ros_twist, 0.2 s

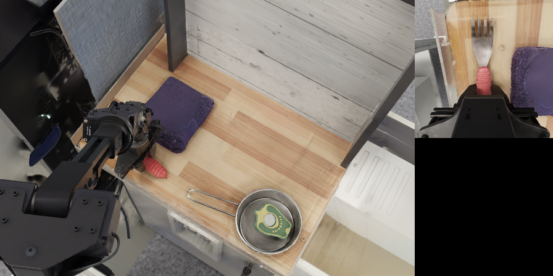R 255 130 16, 1 0 -100, 100 -1 1, 20. Camera 79 -111 771, 32 22 -92, 56 -83 0

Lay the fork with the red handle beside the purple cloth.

twist: {linear: {x: 0.016, y: -0.011, z: 0.084}, angular: {x: -0.05, y: 0.10, z: -0.32}}
gripper: {position: 0.006}
